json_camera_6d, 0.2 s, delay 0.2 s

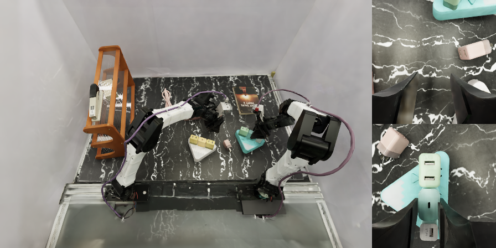R 342 51 862, -69 25 67, 42 -61 67, 27. L 167 14 888, 78 37 51, 8 75 -66, 45. Camera 845, -3 -51 -86
{"right": {"position": [0.342, 0.051, 0.862], "rotation": [-0.580, -0.750, -0.317, 0.425, -0.611, 0.668], "gripper": 0.027}, "left": {"position": [0.167, 0.014, 0.888], "rotation": [0.626, -0.548, -0.555, 0.076, 0.751, -0.656], "gripper": 0.045}}

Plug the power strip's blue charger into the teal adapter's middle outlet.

{"right": {"position": [0.358, 0.037, 0.868], "rotation": [-0.604, -0.720, -0.341, 0.418, -0.651, 0.634], "gripper": 0.000}, "left": {"position": [0.115, -0.086, 0.894], "rotation": [0.516, -0.522, -0.679, 0.121, 0.829, -0.546], "gripper": 0.045}}
